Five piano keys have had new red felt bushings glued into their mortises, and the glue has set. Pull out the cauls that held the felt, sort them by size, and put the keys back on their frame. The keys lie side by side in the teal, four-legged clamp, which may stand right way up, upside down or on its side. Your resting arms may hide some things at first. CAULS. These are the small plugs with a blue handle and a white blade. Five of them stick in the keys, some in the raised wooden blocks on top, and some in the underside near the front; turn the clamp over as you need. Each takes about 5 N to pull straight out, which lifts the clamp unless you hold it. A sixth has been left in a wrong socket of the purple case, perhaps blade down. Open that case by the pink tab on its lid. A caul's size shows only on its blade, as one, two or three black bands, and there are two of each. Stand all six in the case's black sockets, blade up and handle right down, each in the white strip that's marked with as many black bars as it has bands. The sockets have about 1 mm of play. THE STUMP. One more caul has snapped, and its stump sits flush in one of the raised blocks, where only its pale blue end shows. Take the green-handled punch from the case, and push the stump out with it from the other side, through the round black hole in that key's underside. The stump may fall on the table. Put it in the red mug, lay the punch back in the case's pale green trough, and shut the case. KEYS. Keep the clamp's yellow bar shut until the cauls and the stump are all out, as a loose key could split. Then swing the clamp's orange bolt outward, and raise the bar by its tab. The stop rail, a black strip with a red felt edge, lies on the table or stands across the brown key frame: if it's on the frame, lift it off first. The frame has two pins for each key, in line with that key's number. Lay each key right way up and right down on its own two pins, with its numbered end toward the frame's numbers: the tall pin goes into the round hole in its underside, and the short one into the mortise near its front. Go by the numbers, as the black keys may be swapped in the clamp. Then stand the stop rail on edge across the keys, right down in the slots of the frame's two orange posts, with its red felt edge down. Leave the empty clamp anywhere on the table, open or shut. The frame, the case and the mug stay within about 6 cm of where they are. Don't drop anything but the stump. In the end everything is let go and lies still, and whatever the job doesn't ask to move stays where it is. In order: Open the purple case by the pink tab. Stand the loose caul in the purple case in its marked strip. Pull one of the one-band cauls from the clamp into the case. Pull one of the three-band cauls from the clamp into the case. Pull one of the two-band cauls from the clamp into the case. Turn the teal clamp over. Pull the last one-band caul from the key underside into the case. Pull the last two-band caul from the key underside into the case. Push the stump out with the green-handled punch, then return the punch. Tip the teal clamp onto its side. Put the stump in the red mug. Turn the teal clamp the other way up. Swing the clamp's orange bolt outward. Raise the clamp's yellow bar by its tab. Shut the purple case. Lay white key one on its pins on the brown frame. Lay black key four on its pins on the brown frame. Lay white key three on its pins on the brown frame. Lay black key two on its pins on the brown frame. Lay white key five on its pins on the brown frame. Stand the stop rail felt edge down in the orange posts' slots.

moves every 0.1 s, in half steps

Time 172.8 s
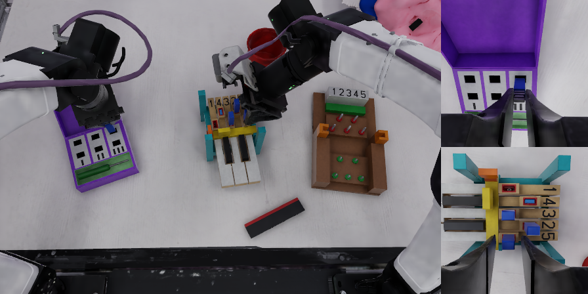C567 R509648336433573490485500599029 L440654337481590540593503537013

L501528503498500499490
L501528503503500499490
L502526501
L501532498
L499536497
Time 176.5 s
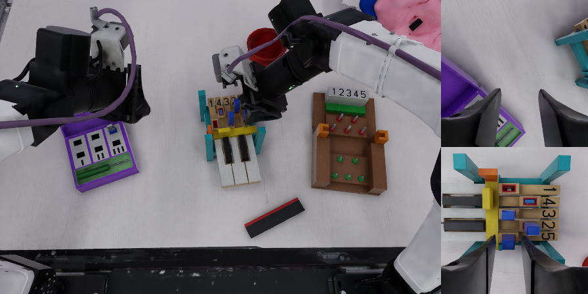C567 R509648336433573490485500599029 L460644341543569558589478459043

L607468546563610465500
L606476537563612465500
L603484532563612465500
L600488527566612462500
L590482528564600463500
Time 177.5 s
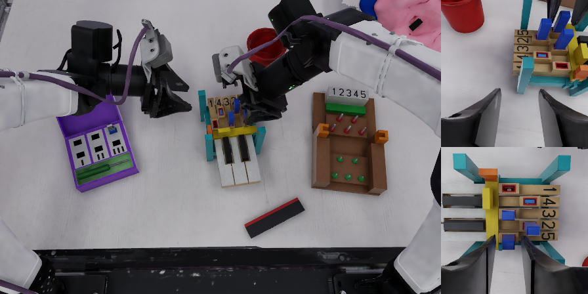C567 R509648336433573490485500599029 L484649347594532515518493402043

L509472511516512490500
L507476511513510492500
L505480512511508493500
L503486511508504496500
L500496506
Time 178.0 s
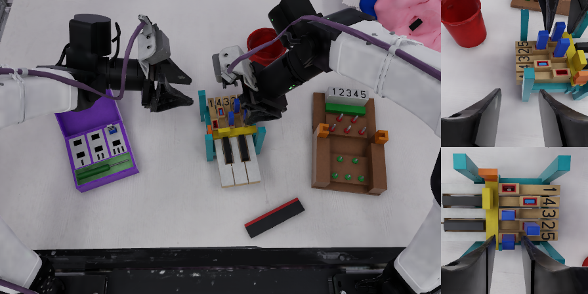C567 R509648336433573490485500599029 L485645348595527513513499401043

hold
L498504499
L498504499
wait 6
L510510495498496499500
L520514489
L528520486501494498500
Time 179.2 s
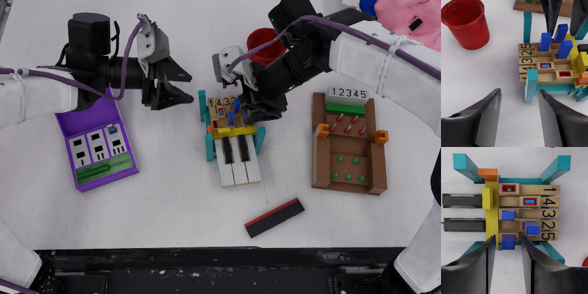C567 R509648336433573490485500599029 L485644349596526514514500401043

L524526482496494499500
L529526482496496501500
L527522487
L524522489
L523526486
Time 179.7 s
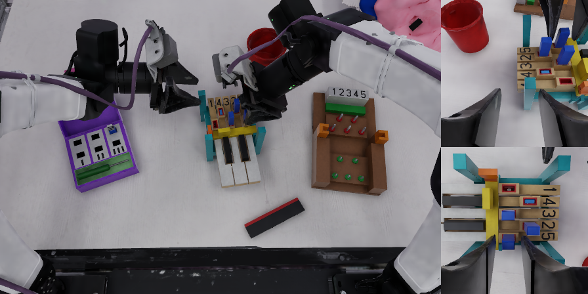C567 R509648336433573490485500599029 L489646349596525516516501401043

L523528486495498503500
L521528486493498502500
L517526484493498502500
L513522485495498503500
L511518485
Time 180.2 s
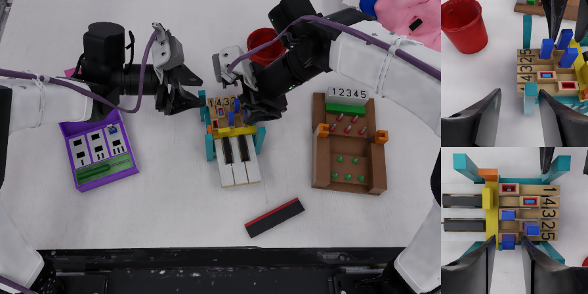C567 R509648336433573490485500599029 L490648349596525516516501401043

L509518484
L510518482495500503500
L508518482493500502500
L507516483
L505508491
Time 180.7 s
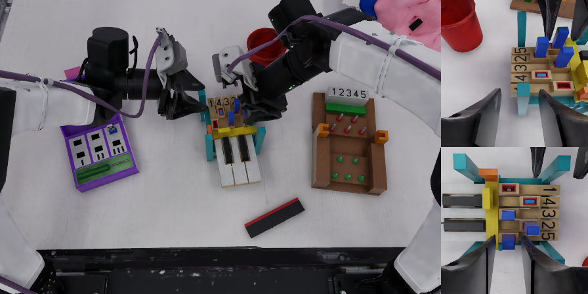C567 R509648336433573490485500599029 L492649347595526515516499401043

L501504498
hold
hold
hold
hold
R500500500500500500471 L500500500500500500460
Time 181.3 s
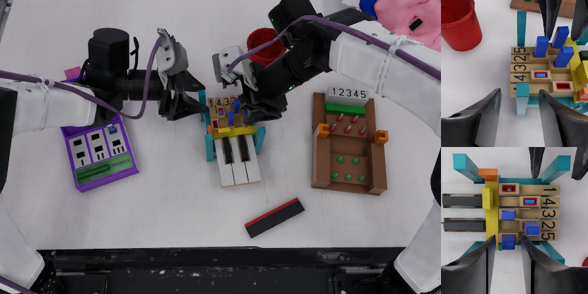C567 R509648336433573490485500599023 L492650347595526516517499401037

R498500499500500500471 L500500500500500500460
R498500499500500500482 L500500500500500500470
R500500500500500500487 L499500502500498500489
R502500501500500500487 L499500502500498500489
R500500500501500498487 L499500502500498500489
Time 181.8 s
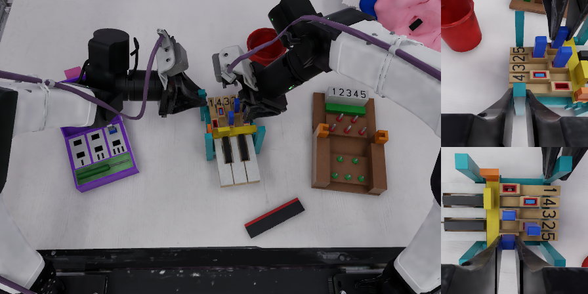C567 R509648336433573490485500599013 L492650347595526515516499401012

R500488500
R500478500
R502478501
R500474500
R498470499
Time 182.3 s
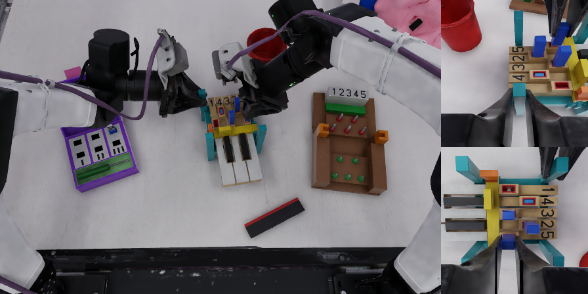C567 R509646336433574490485500599013 L492650347595526516517499401012

R498468499
R499476496
R500478492
R502478492
R500472494
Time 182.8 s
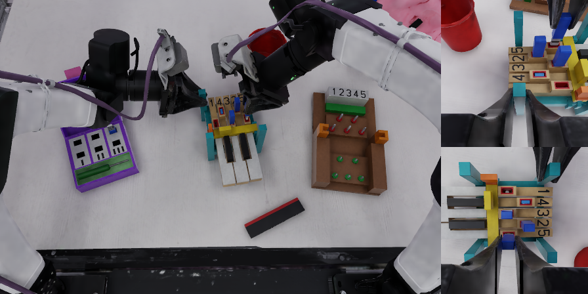C567 R509643337433574490485500599013 L492650347595526516517499401012

R500474494
R500480492
R500486492
R500488492
R500488494
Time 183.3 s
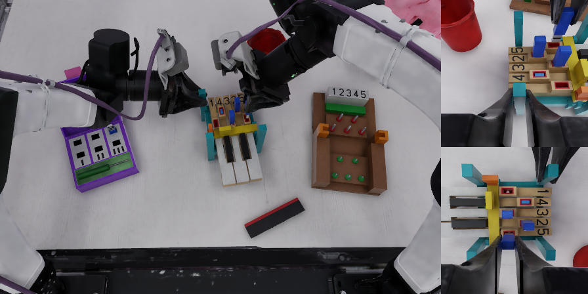C567 R509641337434574490485501599013 L492650347595526516517499401012

R500488494
R499488496
R499490496
R499496497
hold
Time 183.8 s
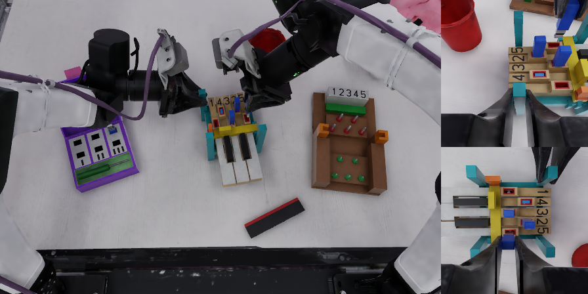C567 R509639336433574490485500599013 L492650347595526516517499401012

hold
hold
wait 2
L500500500500500500533
L500500500500502500533
L500500500500502500529
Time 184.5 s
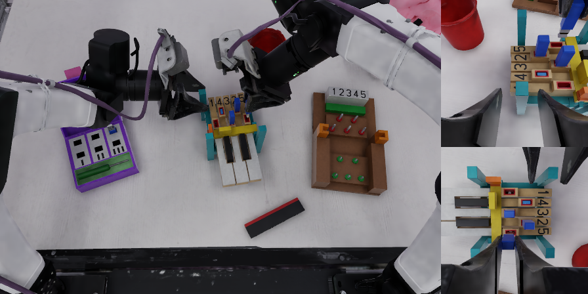C567 R509639336433574490485500599013 L492650347595527517518499402041

L502498494
L502496494
L502496494
L503496497
R500478500 L473474494
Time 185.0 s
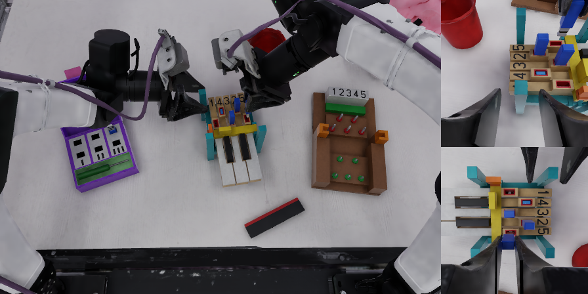C567 R509639336433574490485500599013 L492650347595527517518498402043

R500454500 L444454491
R510428501497502501490 L418428493503502484500
R523418495493502502490 L406400498508500469500
R510424488469514518490 L419376485491490449494
R490428484449526536490 L436366472468484434494
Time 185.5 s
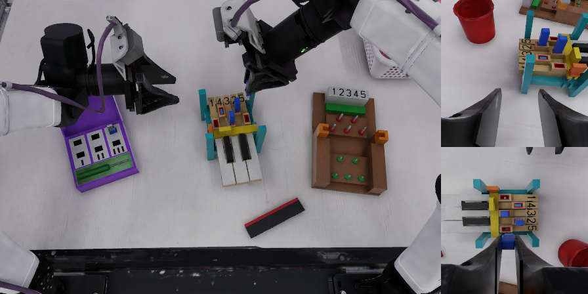C567 R508624337429570491487499599013 L476642347596516521523491403040

R468444488430538551490 L459354464447474427495
R450456491418542560490 L473334466436468423500
R436456497418544567490 L473326464423460419500
R430456501417544571490 L468320463412452414500
R432436508422546574490 L464314468407444410500
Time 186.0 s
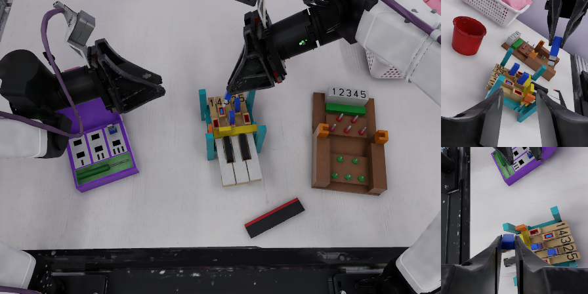C567 R499620335409540488509546589013 L472623340593494537528446421038

R431408518431548579490 L460320475405440409500
R428394524435552582490 L462348486412446418500
R424394520426556588490 L467390498418454428500
R419394517418560594490 L477450512434468450500
R413386511410566602490 L485496521449478467500
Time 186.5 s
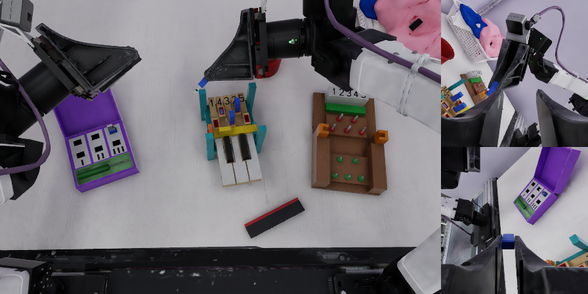C567 R490614338401514502512572568013 L467597335575481563515412455038

R417382510412568602490 L488516524468486482500
R427382513414568601490 L493514517480490490500
R451396516430558589490 L495506511490492493500
R478416523450546572490 L496502507494492494500
R503440530472534550490 L497500503497494495500
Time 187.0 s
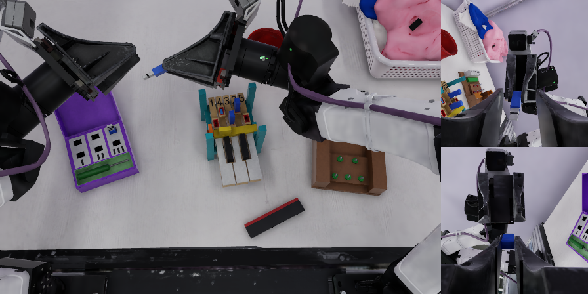C567 R477602335404485525495593536013 L466599337571485569513407466038

R518464535489526530490
R520484531497520518490 L499494497
R518500524499516510490 L501490498
R514508521500514508490 L501492496
R512512521501512504490 L501492496
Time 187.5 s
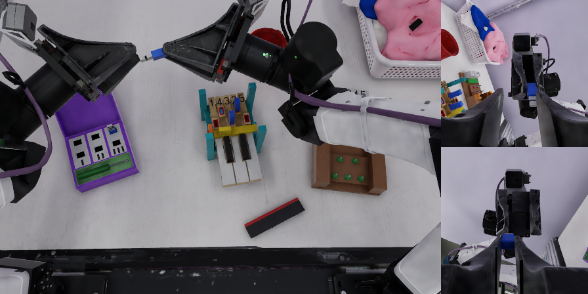C567 R478598337408477532488594532013 L465600338570485570512406468038

R509510518501510503490 L501492496
R509504511502506501490 L501492496
R505498504 L501492496
L501494496
L501494498
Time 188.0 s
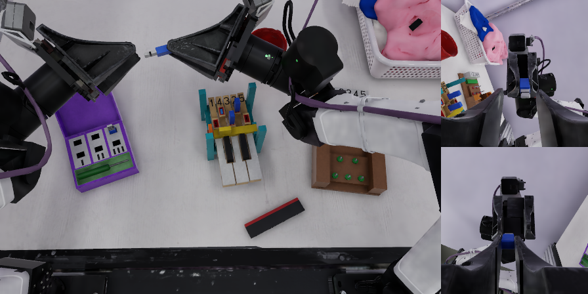C567 R479599340410476536488594533013 L465599337570484570512406467038

hold
hold
hold
hold
hold
hold
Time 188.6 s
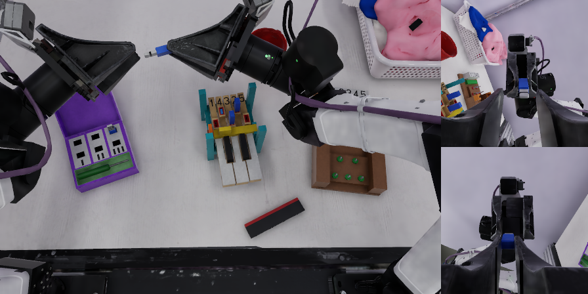C567 R479599340410476536489594533013 L465599337570484570512407466038

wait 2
L511500491
L518500483
L521500479
L510508488
L502518501491494501500
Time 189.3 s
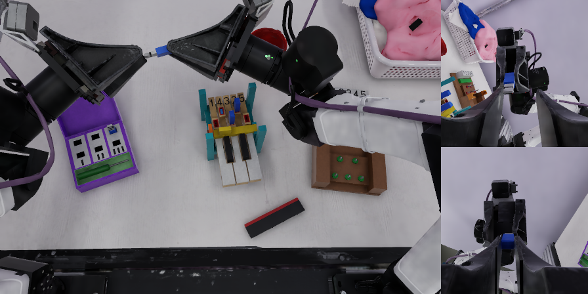C567 R479599340409476535489594534013 L469596333572480567510408462038

L498526508489494501500
L498524508489496501500
L496522505491496501500
L496520505491496501500
R500496500 L504520508493496502500
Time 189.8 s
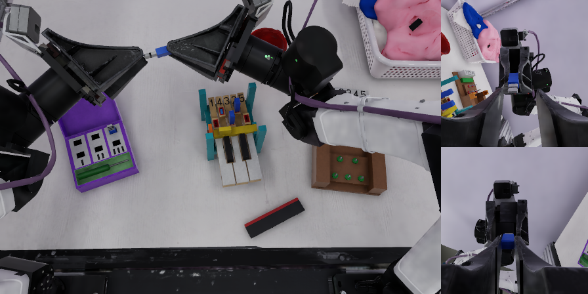C567 R479600340409477535489594533013 L469597334571482568511407464038

L512512508
L518506508
L514504509
L513504512
L514502515
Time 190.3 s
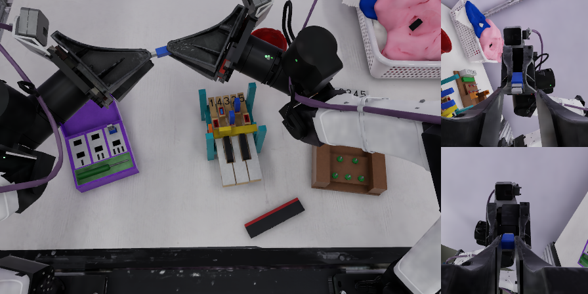C567 R479600340409477535489594533013 L471599334570484569512407466038

R500496500 L519500514
R500496500 L513496512
L507492513
L503488511
L503486511
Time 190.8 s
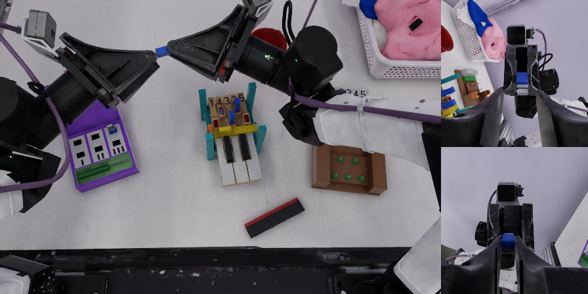C567 R479600340409477535489594533013 L473600335570485570513406468038

L503486509
L503488509
L503486509
L502484507
L501484503
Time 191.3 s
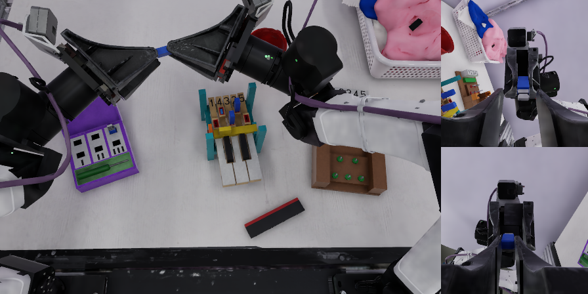C567 R479600340409477535489594533013 L473600336570485570513406467038

L501490498
L501494498
L501496498
L501496498
L501496498
L501496498
L501496498
L501496498
L501496498
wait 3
L498498499501500498462
L498498499501500498462
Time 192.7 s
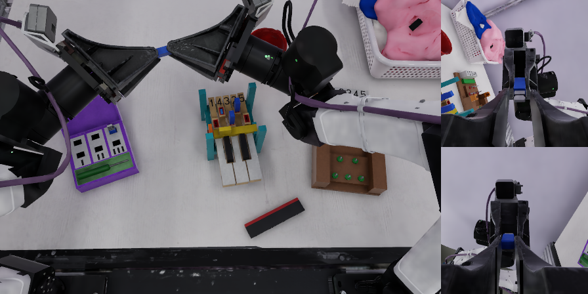C567 R479600340409477535489594533013 L473599336570484570513407466018

L498498499500500500476
L498500499500500500488
L498500499498500499488
L498500499498500499488
R500498500500500500527
R500498500500500500527
R500498500500500500525
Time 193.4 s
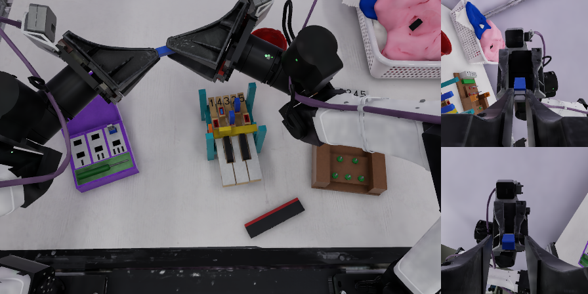C567 R479599340409477535489594533038 L473599336570484570513407466013

hold
hold
hold
hold
R515502505 L487504496
R529502509 L471504491
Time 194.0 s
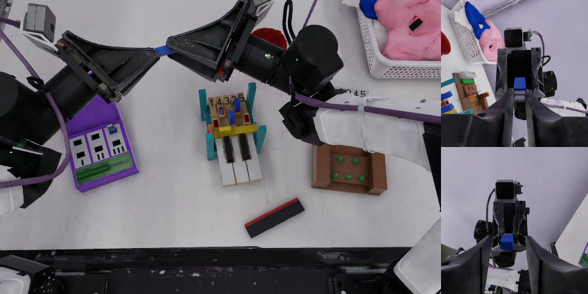C567 R480599340409477535489594533039 L473598336570484570512407466013

R542502513 L449504482
R550504515 L430510476
R544524507517488486489 L427546477480496523490
R534544498532476470489 L431584479463492545490
R531566493554464454491 L432616483444488571490
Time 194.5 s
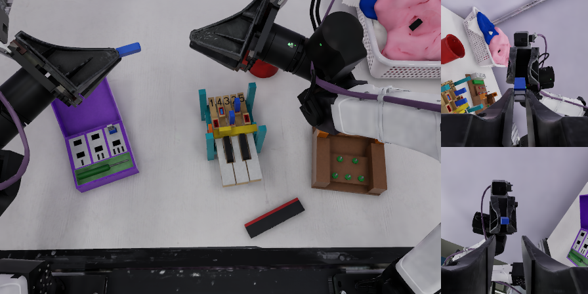C567 R488599343407479530493591541029 L459597333566491574523408469013

R528578492566456443500 L424632487435484587490
R526594491573450435500 L415650490426480596490
R528612490572448430500 L403676482417476604490
R532624485569446427500 L390686476413472611490
R539634483568446425500 L382688469412472615490
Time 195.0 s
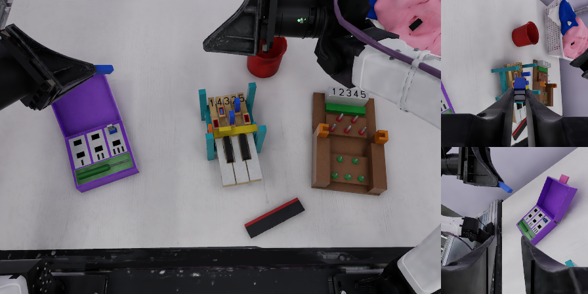C567 R492604344400504504505562578029 L445611336545544578568426503013

R546644481571444420500 L378680460414474614490
R554658481575440413500 L380666454417476612490
R563672478578436405500 L390646457429478601490
R572680472585432397500 L396628465440480590490
R571682466579434401500 L419614471459486565490
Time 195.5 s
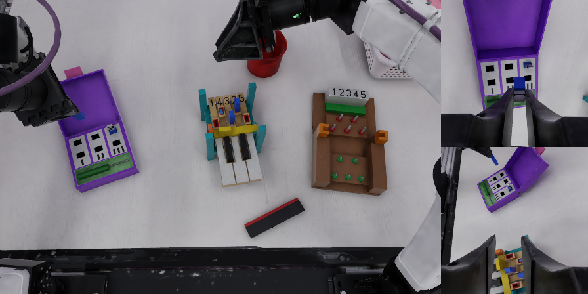C567 R495613348405531497507531595029 L430635332502584554591477533013

R568680458568436408500 L440602479473492546490
R554672456545444428500 L464596482483496528490
R541658463522460450500 L478600483488500519490
R528620477503478470500 L489578488490502512490
R519594479493488481500 L492554491493502508490
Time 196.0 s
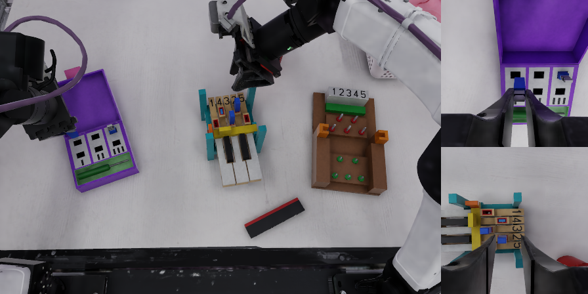C567 R503632345424565492487497599029 L424649330485588546592495539013

R512570483490492486500 L494532494495502509490
R508560482487494490500 L495530490493502508490
R507560479484496491500 L495532484489502507490
R507560479482498490500 L495534482489504507490
R505554478483498493500 L495532482489502507490
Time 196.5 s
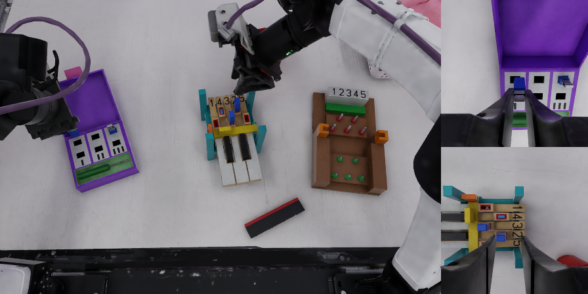C567 R503637344426567490485498599029 L423651331484587546592497539013

R503538482487498494500 L496522486492502506490
R502514488494498498500 L497508495
R497496495
R497494497
R497494497
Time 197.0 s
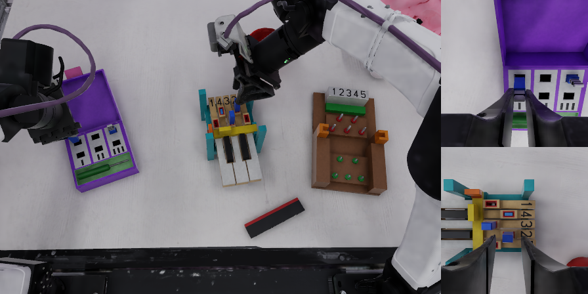C567 R504641343428568486485503599029 L423653329482588544592500538013

R497494497
R498494499
R498492499
R498492499
R498492499
R498492499
R499492502
R500510500 L500506500498502499490
R500528500503500503500 L500512500496504501490
R500526500 L500512500
R496524505507500504500 L499516502494504500490
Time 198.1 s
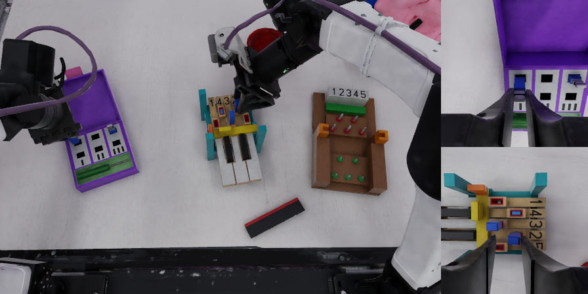C567 R505646340429569484484506599029 L423654329482589542593501537013

R493514515511500505500 L501516503
R493512515511500505500 L501512504
R493502515509500505500 L503512505498500499490
R493494517509502505500 L501514503496500499490
R493494517509502505500 L501520503
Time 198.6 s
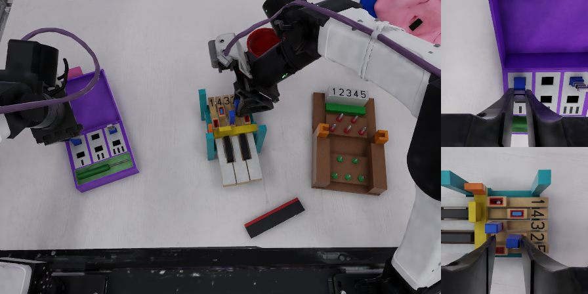C567 R505649340429568485484506599028 L423656330482590541593502536013

R495494517509502505500 L499522502
R495494517509500505500 L499520502
R495494515507500504500 L500522500
R496494511 L500524500
R498496508 L500524500
